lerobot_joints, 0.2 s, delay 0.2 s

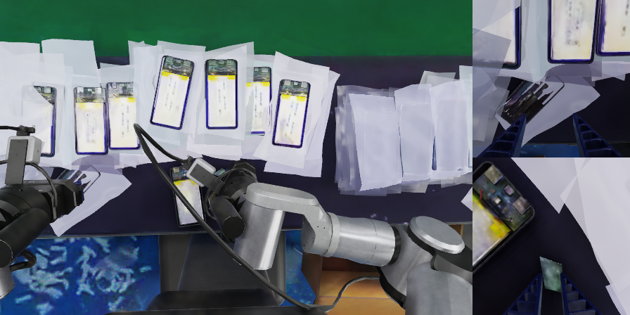R joints -23 -30 67 -119 -17 83 -68, 180 -26 12, 16 24 -96, 83 -56 0, 21. L joints -37 94 -68 -148 45 63 11, 190 280 136, 18 0 -98, 0 -100 0, 51. Camera 290 -15 839, -8 -5 -100, -2 -100 5
{"right_j1.pos": -23.2, "right_j2.pos": -30.0, "right_j3.pos": 66.7, "right_j4.pos": -119.3, "right_j5.pos": -16.8, "right_j6.pos": 82.5, "right_j7.pos": -67.9, "right_grip.pos": 20, "left_j1.pos": -36.6, "left_j2.pos": 94.2, "left_j3.pos": -67.6, "left_j4.pos": -148.3, "left_j5.pos": 45.3, "left_j6.pos": 63.1, "left_j7.pos": 10.6, "left_grip.pos": 50}

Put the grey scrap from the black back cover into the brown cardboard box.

{"right_j1.pos": -23.6, "right_j2.pos": -30.3, "right_j3.pos": 66.0, "right_j4.pos": -123.2, "right_j5.pos": -17.6, "right_j6.pos": 86.2, "right_j7.pos": -67.2, "right_grip.pos": 0, "left_j1.pos": -36.6, "left_j2.pos": 94.2, "left_j3.pos": -67.6, "left_j4.pos": -148.3, "left_j5.pos": 45.3, "left_j6.pos": 63.1, "left_j7.pos": 10.6, "left_grip.pos": 50}
